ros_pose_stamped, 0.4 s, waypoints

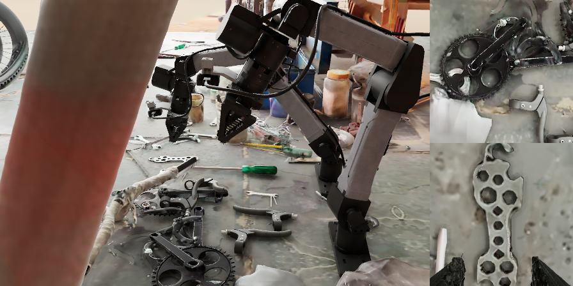R 487 -292 87, 21 0 -98, 9 -100 2, 45. L 275 218 314, 47 2 -88, 2 -100 -1, 94. Camera 206 1013 612, 10 -92 -38, -99 -11 0
right_pose: {position: {x: 0.4871, y: -0.2925, z: 0.0874}, orientation: {x: 0.993, y: 0.047, z: 0.105, w: 0.007}}
right_gripper: {position: 0.0450}
left_pose: {position: {x: 0.2747, y: 0.2178, z: 0.3144}, orientation: {x: -0.971, y: -0.006, z: -0.241, w: 0.006}}
left_gripper: {position: 0.0940}

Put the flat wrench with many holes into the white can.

right_pose: {position: {x: 0.4889, y: -0.2934, z: 0.0152}, orientation: {x: 0.996, y: 0.068, z: 0.061, w: -0.008}}
right_gripper: {position: 0.0462}
left_pose: {position: {x: 0.2747, y: 0.2177, z: 0.3145}, orientation: {x: -0.971, y: -0.006, z: -0.241, w: 0.006}}
